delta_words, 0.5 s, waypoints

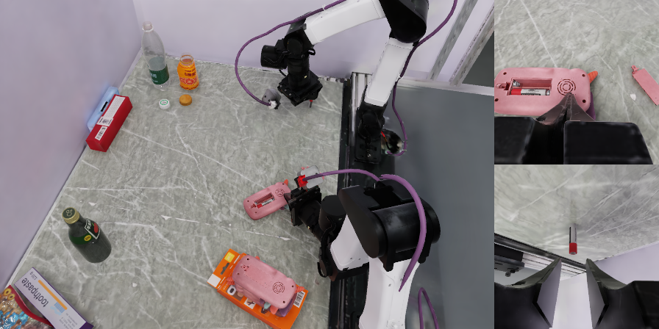R 192 786 832, 17 98 14, -58 -2 82, 31. L 107 811 493, -48 21 85, 87 -2 50, 0. Camera 850, 1 81 59, 100 -1 0

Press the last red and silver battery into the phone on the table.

R right 2 down 23 away 1 tipnear 1 tipright 1 open 1 L down 5 near 2 tipnear 2
